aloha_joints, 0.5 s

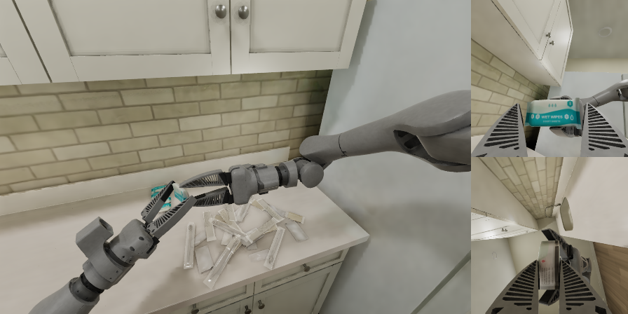R joints 48 -25 -136 -71 159 -61 54, 421 149 329, -26 96 -2, -23 -8 -97, 38. L joints 87 20 -14 -117 -53 -10 -56, 423 165 332, 65 -64 42, -76 -61 24, 115. Base. Camera 52 22 651, 86 1 -50, 1 -100 -1
[1.521, 0.343, -0.251, -2.033, -0.932, -0.181, -0.979, 0.96, 0.837, -0.431, -2.373, -1.242, 2.770, -1.067, 0.936, 0.32, 0.000, 0.000, 0.000]

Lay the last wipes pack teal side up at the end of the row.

[1.521, 0.343, -0.251, -2.034, -0.932, -0.181, -0.979, 0.79, 0.837, -0.431, -2.373, -1.242, 2.770, -1.067, 0.936, 0.28, 0.000, 0.000, 0.000]
